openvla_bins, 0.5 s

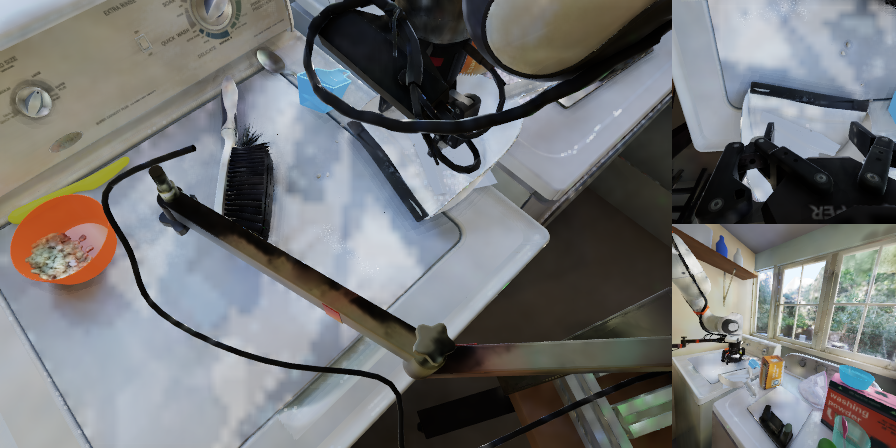R 94 -120 554, -1 46 89, -63 -69 35, 84. Camera 533, 0 -46 -89

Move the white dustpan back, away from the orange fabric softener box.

170 103 134 128 133 137 213
